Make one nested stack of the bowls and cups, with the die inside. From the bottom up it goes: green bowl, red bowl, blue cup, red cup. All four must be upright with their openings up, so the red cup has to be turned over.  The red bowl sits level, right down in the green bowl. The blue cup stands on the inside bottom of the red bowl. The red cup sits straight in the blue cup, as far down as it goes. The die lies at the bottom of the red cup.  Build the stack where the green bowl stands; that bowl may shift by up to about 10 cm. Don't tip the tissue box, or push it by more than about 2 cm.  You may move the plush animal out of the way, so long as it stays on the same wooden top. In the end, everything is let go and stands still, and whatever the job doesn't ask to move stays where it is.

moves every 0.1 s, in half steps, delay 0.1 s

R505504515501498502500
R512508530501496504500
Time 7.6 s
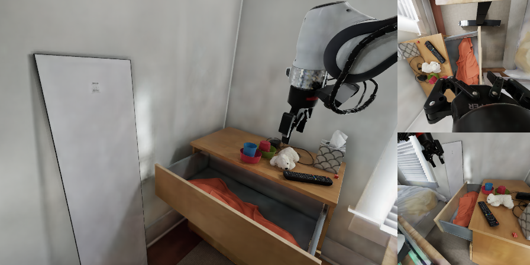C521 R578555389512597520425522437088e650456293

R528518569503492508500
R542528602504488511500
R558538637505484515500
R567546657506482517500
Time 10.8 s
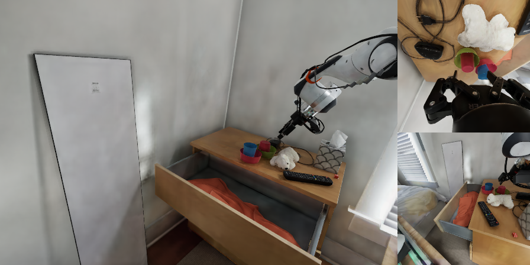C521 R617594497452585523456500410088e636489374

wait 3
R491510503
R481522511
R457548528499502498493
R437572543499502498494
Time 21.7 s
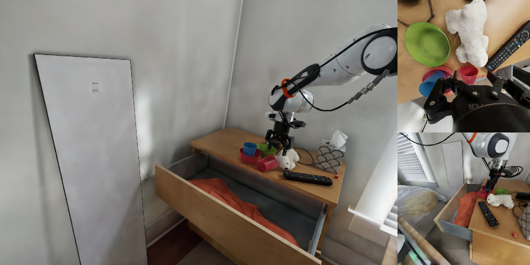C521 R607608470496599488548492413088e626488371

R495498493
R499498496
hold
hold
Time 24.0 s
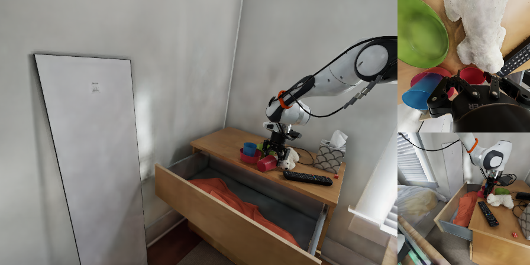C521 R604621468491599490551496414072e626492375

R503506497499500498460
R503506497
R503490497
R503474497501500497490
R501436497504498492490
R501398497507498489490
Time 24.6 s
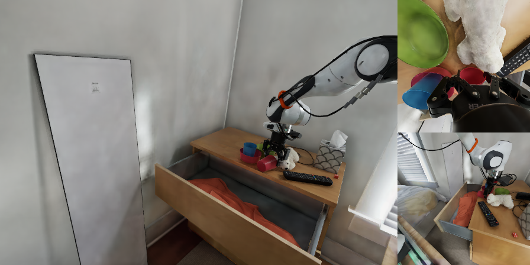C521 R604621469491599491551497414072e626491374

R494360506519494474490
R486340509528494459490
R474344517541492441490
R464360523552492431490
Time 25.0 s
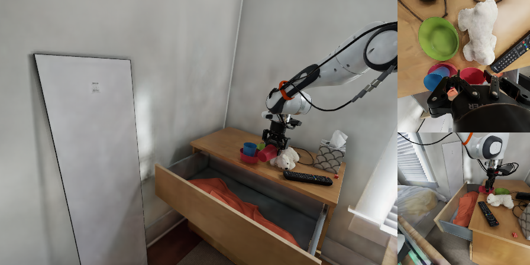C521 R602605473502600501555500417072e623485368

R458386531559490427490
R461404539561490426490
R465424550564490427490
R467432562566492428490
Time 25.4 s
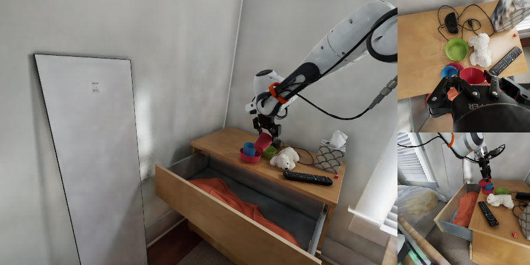C521 R594589477535589529563501422072e611480358

R466448573568490428490
R460456581569490425490
R459460584570492427490
R452458587569492432490
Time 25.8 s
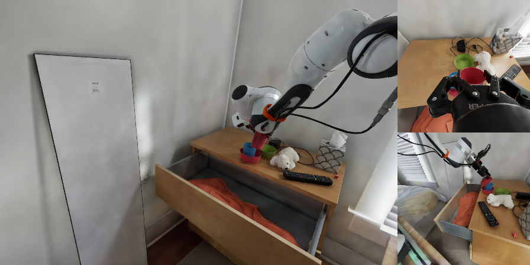C521 R589586482557562554569499428072e597487353

R455454579559492446490
R457450570553494458490
R466442556541496473490
R473436545532498483490
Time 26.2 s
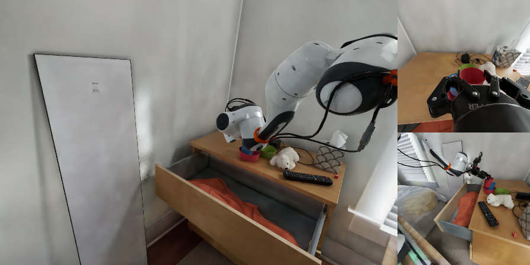C521 R585589488566535567572495431072e585502353

R478432535526500489490
R480432528525500491490
R481436524523500492490
R482440521521500493490
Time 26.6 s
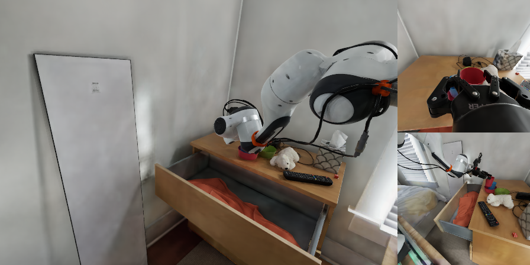C521 R585588491567530568573496431072e583506354

R484452514518500496490
R488470508512500498490
R495488504508500497490
hold
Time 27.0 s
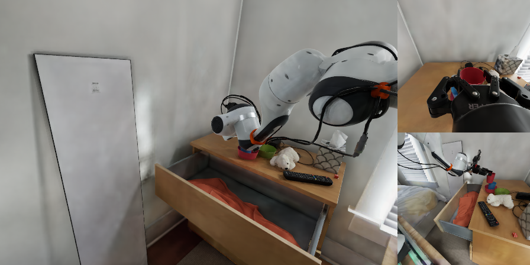C521 R582581493567523571573500431072e582506353

R504504501
R504504499
hold
hold
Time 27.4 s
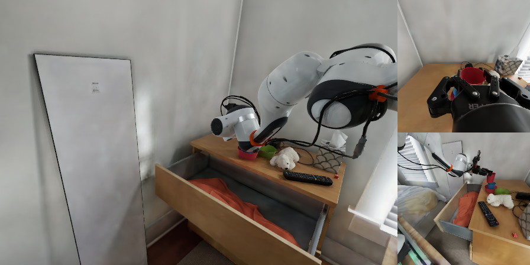C521 R582581493567521571573500431072e582508353

hold
R497500516
R492502532497500503490
R492506549
R491514560
R495520546492502503490
R495524529492502503490
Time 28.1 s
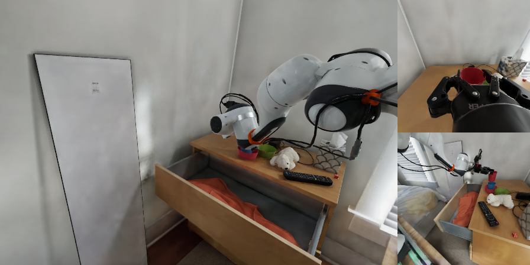C521 R581579499566520572573502432072e583510356

R494524515491504503490
R495520504491504503490
R496518499491504503490
R499518498491504503490
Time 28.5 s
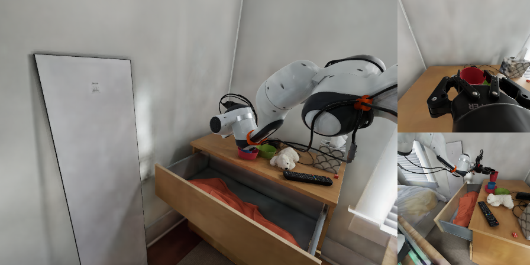C521 R580580502566519572573502432072e583513358

R502514499492502501490
R503510501494502500490
R503504501
hold
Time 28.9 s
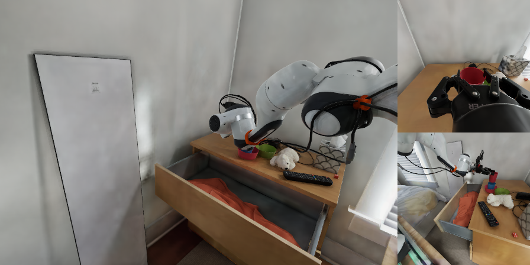C521 R581582502567523571572500431072e584514359

hold
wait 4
R497510499
R497522499
R498538501
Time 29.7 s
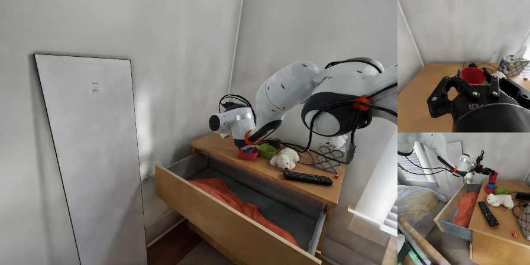C521 R580583502567523570572499431072e584515359

R499550503
R503560508
R506564511
R507564514506500504490
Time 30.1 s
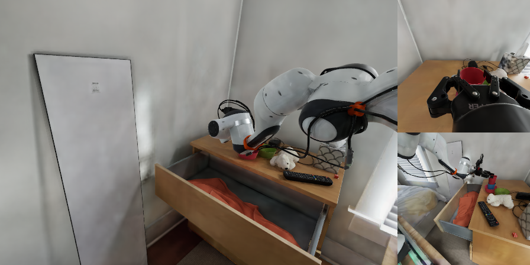C521 R580590501567523570573497431072e584518360

R507562514506500504490
R504554511506500504490
R501548508506500504490
R498538507506500506490
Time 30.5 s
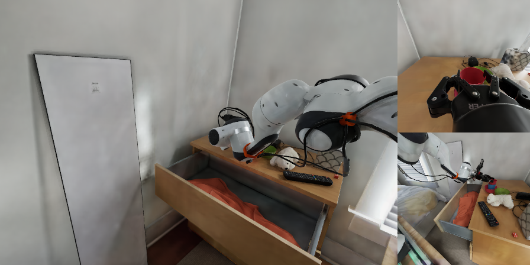C521 R582599502568523570572496431072e584525363

R498532505506500506490
R498522505504500505490
R498516505504500505490
R499510504504500505490
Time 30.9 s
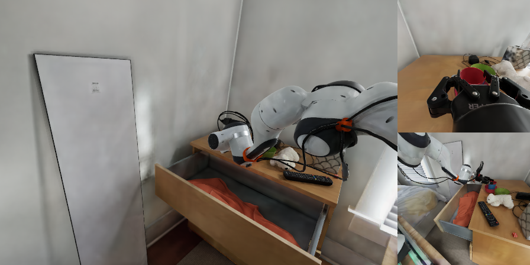C521 R582603502568523570572497431072e584528363

R499510504504500505490
R501510502504500505490
R501510502504500505490
R501510502
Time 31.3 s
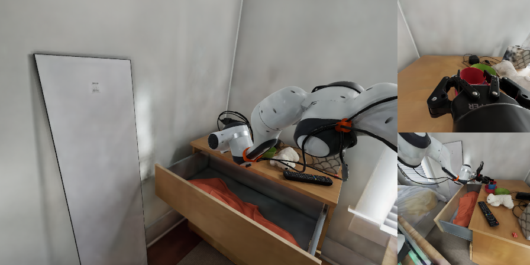C521 R582603503568522570572498431072e584529364

R499510503
R498510501
R498510501
R498508501
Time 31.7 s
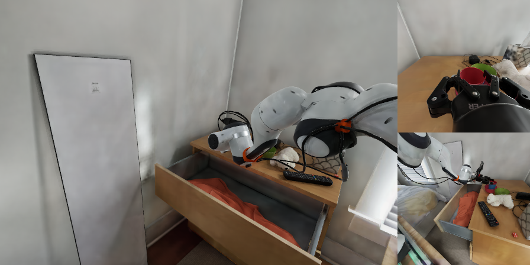C521 R582603503568522570572500431072e584529364

R497508499
R497508499498498501514
R497508499498498501514
R497508499498498501514
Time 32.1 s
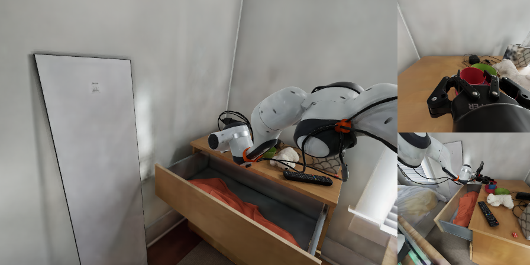C521 R582603503568522570572500431075e584529364

R498504501498498501508
R492482496
R485464493501500504500
R479444469499506511500
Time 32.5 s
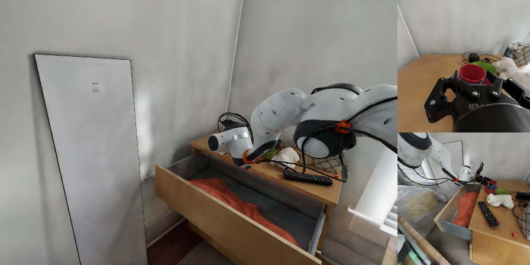C521 R582605502567523570572500431086e584529364

R475428445498512520500
R485440419495522529500
R504458397491528535500
R520478385490532539500
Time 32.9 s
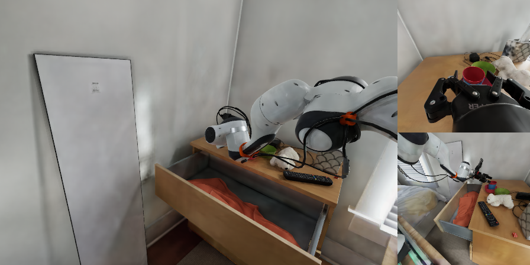C521 R577599499568530568569508428086e584523362

R530492379490532539500
R539516393490528533460
R544536408491524529460
R542544432491516518460
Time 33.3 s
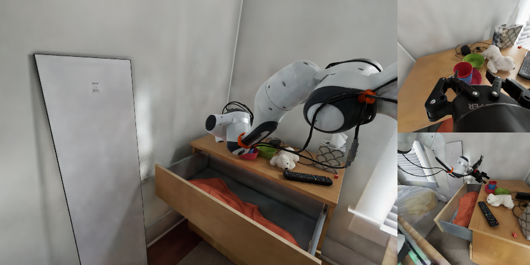C521 R578600488569544557556518419077e585513359

R537548455493510511460
R527532469494504508460
R518516479496502506469
R511502483498502505479
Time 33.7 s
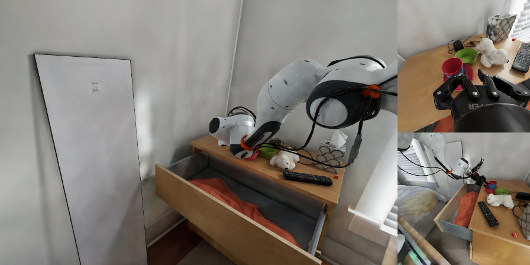C521 R582607483570549553551519416035e585511359

R507498483497502503490
R507496483
R507496483
R507496485
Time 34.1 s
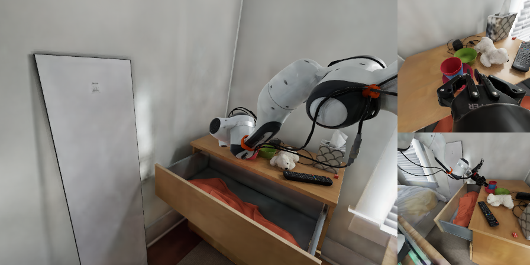C521 R583607483569549553550519416020e585511359

R506494485
R504494488
R501494491
R501496496
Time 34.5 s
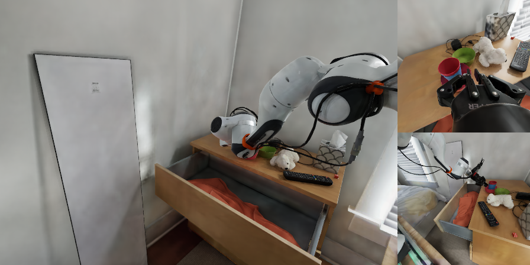C521 R584607482569551552549519415020e586509359

hold
hold
hold
R499500504
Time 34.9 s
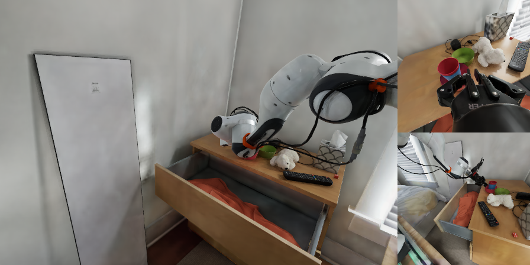C521 R584606481569551551549519415020e586508358

R499500504
R499500504
R499500504
R499500504
R499500504
R499500504
R499500504
R499500504
R499500504
R499500504
R505504507498498505500
R511508509494496508500
R523522517494496508500
R537534521494498506500
R531540517495500504500
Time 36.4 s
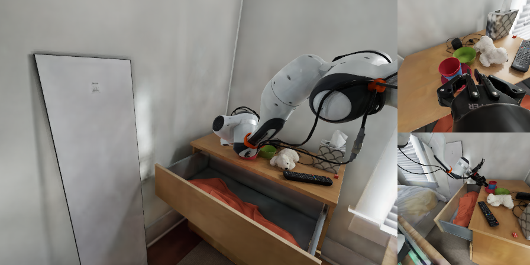C521 R585608483567553552550520416020e587508359

R519544512
R506538506
R496530506
R494518506
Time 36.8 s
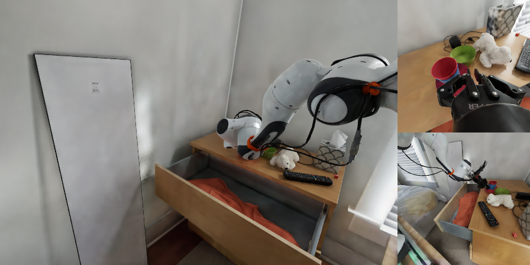C521 R589612484567554551550519415020e588510361

R494512506
R494508506
R495508504
R495508504499500503480
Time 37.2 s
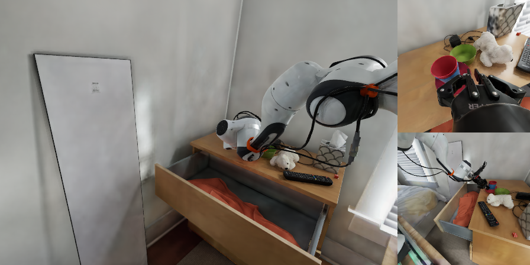C521 R588613484567554552550519416020e587511361

R497510503499500503480
R499508503499500503483
R499506503499500503493
R500506500
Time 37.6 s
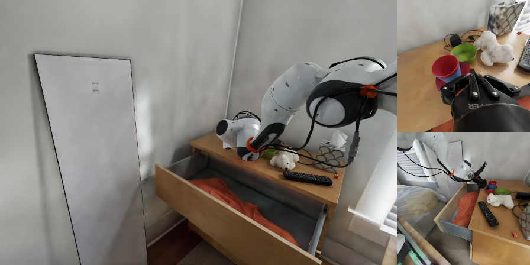C521 R588614485566554552550519416002e588511362

R500506500
R499506498
R499504498
R501488497
R504470499
R506440498
R508410499
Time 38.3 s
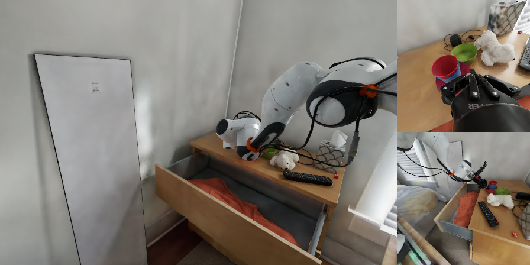C521 R588614485566555552550520416002e588511362

R526390502
R547382501
R586410504
R615440507
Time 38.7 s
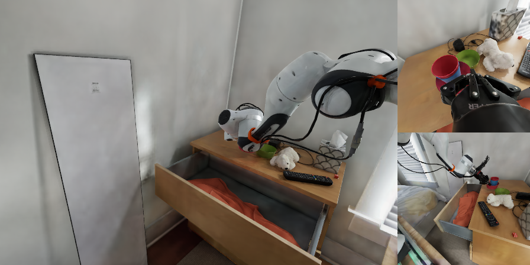C521 R589603489565556552550521416002e591506362

R631470512
R636486514498498494498
R613486509498498494498
R589482505
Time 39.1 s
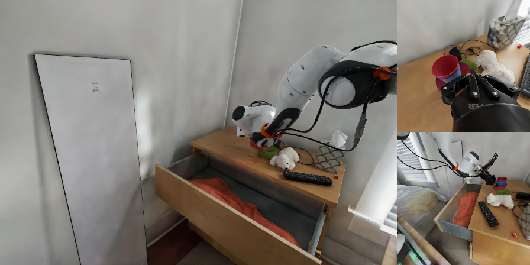C521 R607601493566556550548520415002e596501365

R551476495
R527476486501496496498
R513474483501496496498
R511474482501496496498
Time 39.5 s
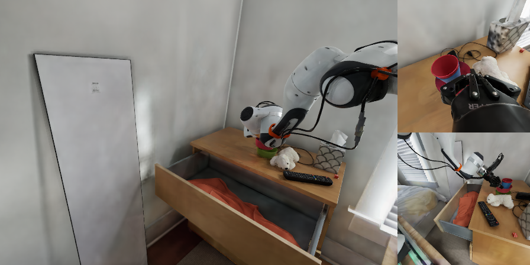C521 R614602495566556550548520415002e599501366

R511474482
R511474482
R511476482
R509482484
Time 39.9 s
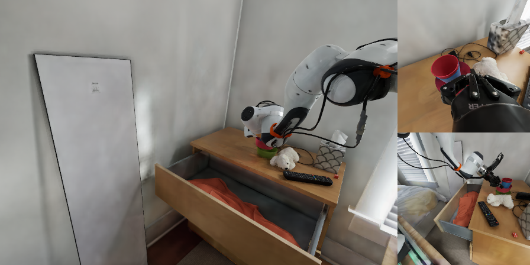C521 R614601495565556551550519415002e599500366

R506490487
R504498494
hold
R501504504
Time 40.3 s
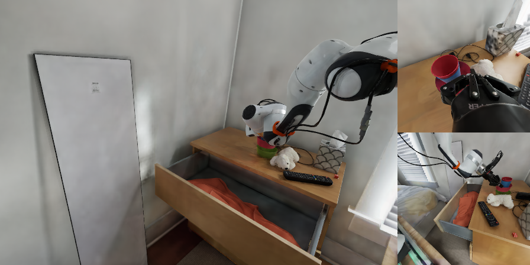C521 R615598492566555551550518416002e599497364

R500502506
R498502507
R498502507
R498502507
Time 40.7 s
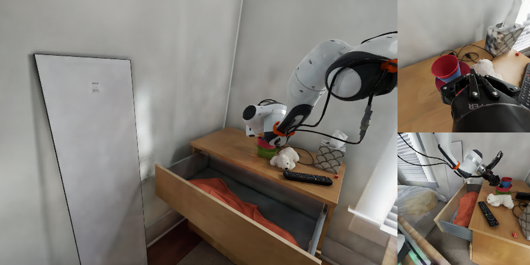C521 R616599492566555551550519415002e599497364

R498502507
R498502507
R498502507
R498502507
R498502507
R500502506
R499502504
R501502504
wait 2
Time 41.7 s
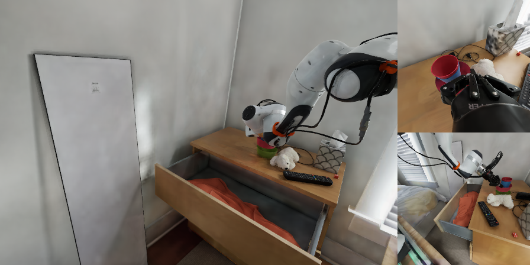C521 R615599493566555552550519416002e599497364

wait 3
R510502503
R515502507499500498498
R518514509
R516524509
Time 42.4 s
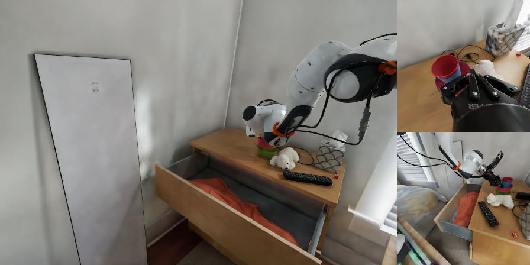C521 R617599493566554551550519415002e599498365

R506540506
R499552504
R494556502
R492556503
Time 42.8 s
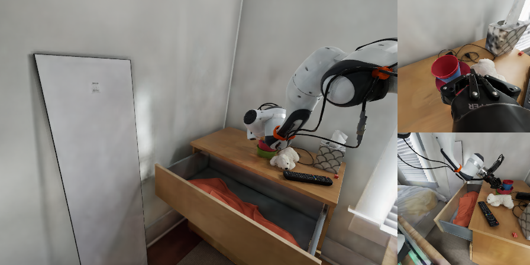C521 R619604494567554551550518415002e599501366

R494550502
R495542504
R495526504
R495514504
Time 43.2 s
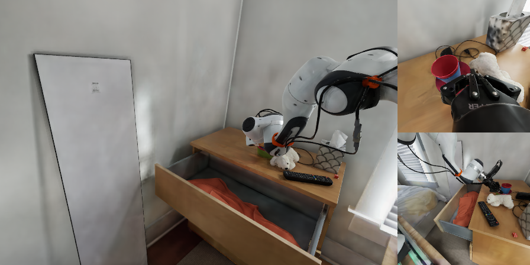C521 R618611493567554551550518415002e597506368

R495506504
R494506502
R496506499
R496506499
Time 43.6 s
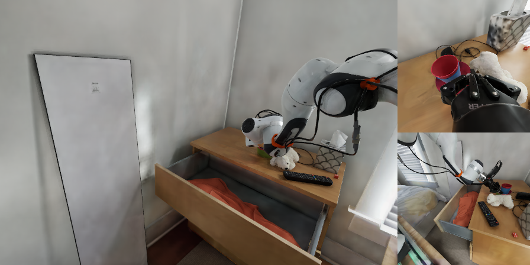C521 R618612494567553552550519416002e597507368

R497506497
R497504497
R499504496
R499504496
R499504496497500499517
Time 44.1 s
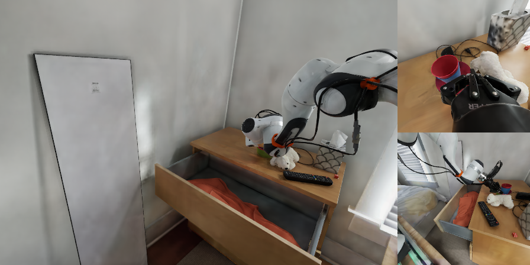C521 R618612494567554552550519416002e597507368

R499504496497500499517
R499504496497500499517
R499502496497500499512
R505478496
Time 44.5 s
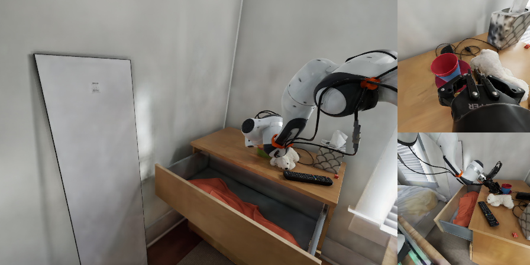C521 R617613494566555551550518416017e598507369

R507456495
R509428489
R511400482
R526394464504516505500
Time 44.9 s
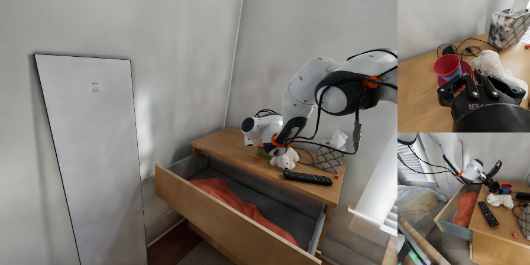C521 R616610495565555552551520416019e598505368

R539398442509532514500
R555420420516554528500
R564444404522572539500
R568460396526582546519
